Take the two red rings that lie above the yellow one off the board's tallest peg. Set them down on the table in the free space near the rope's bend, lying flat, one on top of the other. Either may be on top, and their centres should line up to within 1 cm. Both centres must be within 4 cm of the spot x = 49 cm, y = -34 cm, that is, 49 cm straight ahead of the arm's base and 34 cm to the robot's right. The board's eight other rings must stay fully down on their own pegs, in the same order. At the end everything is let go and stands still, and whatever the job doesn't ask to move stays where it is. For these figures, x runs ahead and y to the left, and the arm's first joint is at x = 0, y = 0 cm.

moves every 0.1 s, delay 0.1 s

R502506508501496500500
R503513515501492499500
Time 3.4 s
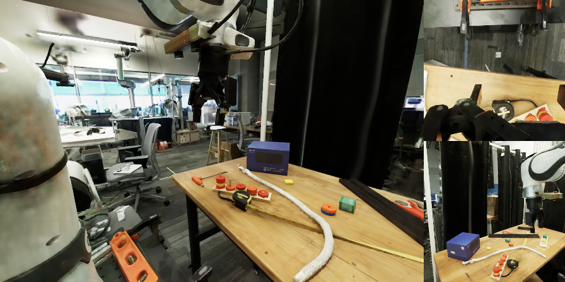C513 R495517351484598489437498577082e418420281

R505520523502486499500
R505524527502482499500
R505526529503479499500
R506527529503477499500
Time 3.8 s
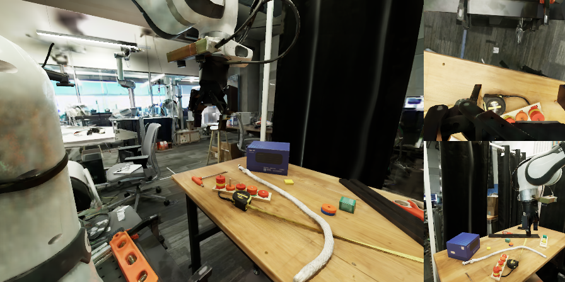C513 R496521357487599490428498569082e422419283

R507526528503475499500
R507526528503474499500
R508525528503473499500
R508524528504472498500
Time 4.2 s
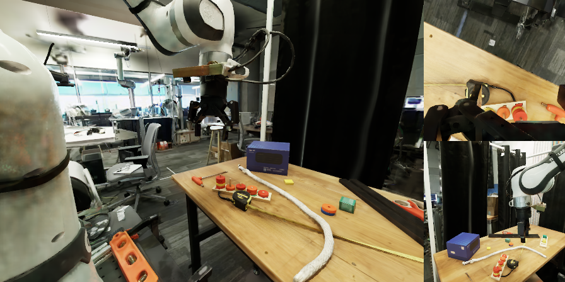C513 R498529366490599491414496550082e429417289

R509524529504471498500
R510523529504471498500
R510524528503471498500
R511524529503471498500
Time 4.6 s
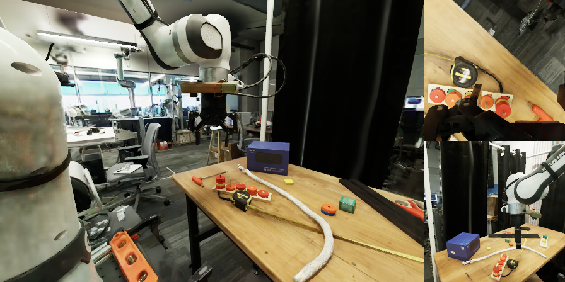C513 R499536374494600494403496525082e434417295

R512524529503472498500
R513524530503473498500
R513524530503475498500
R513524530503476498500
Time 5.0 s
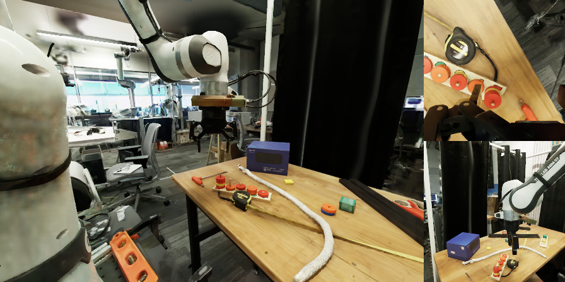C513 R500544382497600497400497498082e440417302

R513528532502480498500
R513531535502483499500
R513532535501486499500
R512526528501489500500
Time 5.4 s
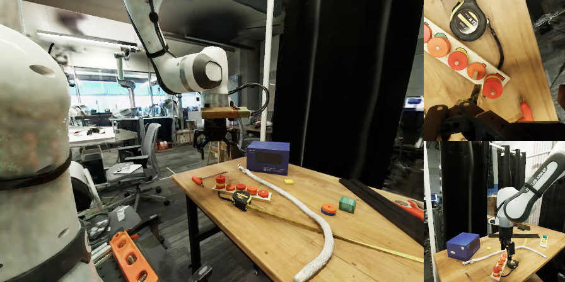C513 R502552390500600499402499479082e446418311

R511524525501493500500
R509520522500496500500
R507517521
R506515519
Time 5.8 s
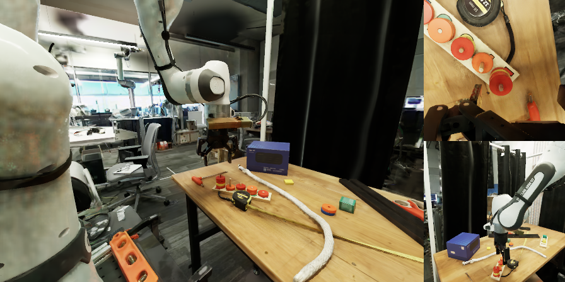C513 R504559396500600499404500473082e452421319

R506513517
R505511515
R505509513
R504508513
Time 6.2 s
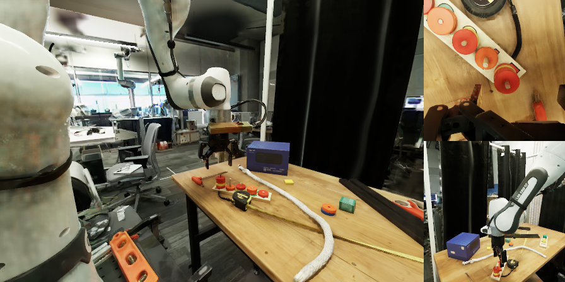C513 R505563399500600499404499472082e454423324

R503508512
R503508512
R502506510
R502504508
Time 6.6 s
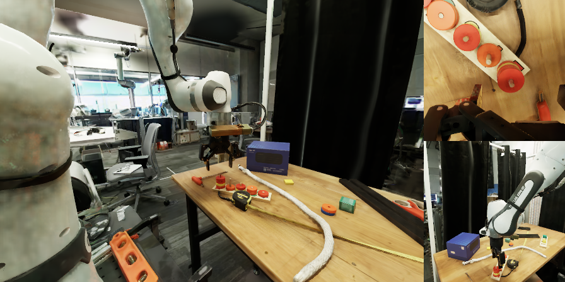C513 R505565401500600499404499472082e456424326

R502502507
R502500506
R501500505
R501500503
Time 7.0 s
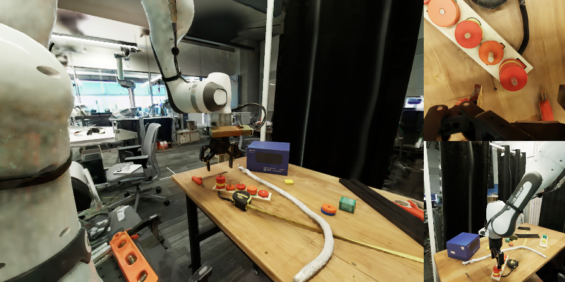C513 R506566402500600499404500472082e456425327

hold
hold
hold
hold
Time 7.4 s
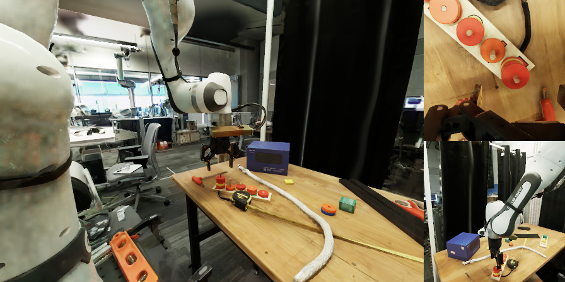C513 R506566403500600499404500472082e457425328

hold
R500505499
R500511498
R501517498
R501521497
R500520497
R500518498
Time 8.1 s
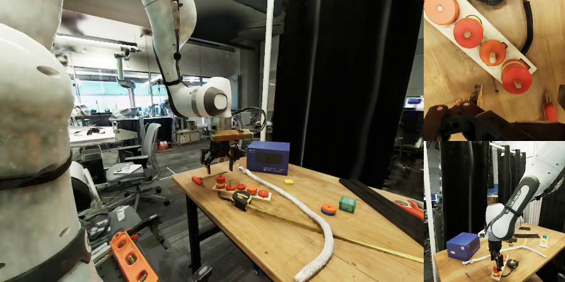C513 R506570403500600499404500472082e458427330

R501513498
R501509498
R501505499
R501503499
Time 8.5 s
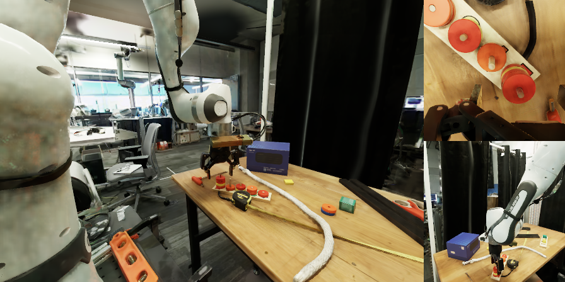C513 R506574402500600499404499472082e460428333

R501502499
R501501499
R501501499501500500460
R501501499501500500460
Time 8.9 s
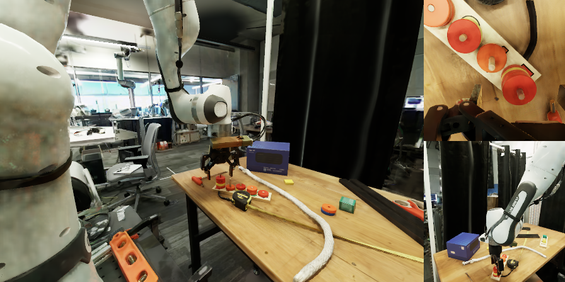C513 R506575403500600499404500472081e460428333

R501501499501500500460
R501501498500500500460
R500501498500500500460
R500500498500500500460
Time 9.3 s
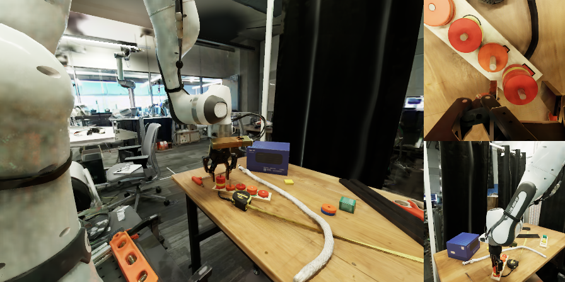C513 R506575403500600500404500472045e460429333

R500500498500500500461
R500500498500500500464
R498496495499500501464
R495492491497500502464
